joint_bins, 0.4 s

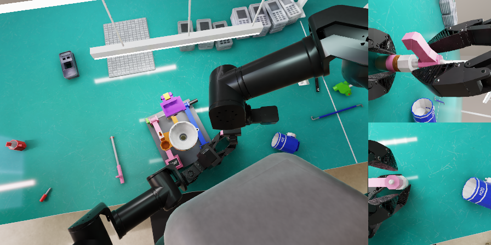R joints -105 -18 126 -108 68 -70 20, 302 -167 91, -5 -25 -97, -98 19 0, 43. L joints -15 25 -75 -87 21 -8 8, 300 -174 24, 48 -84 -26, -87 -50 1, 30. Camera 168 51 861, 27 -6 -96, -21 -98 0

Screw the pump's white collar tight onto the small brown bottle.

132 128 130 129 132 130 128 120 128 128 128 128 128 128 128 0
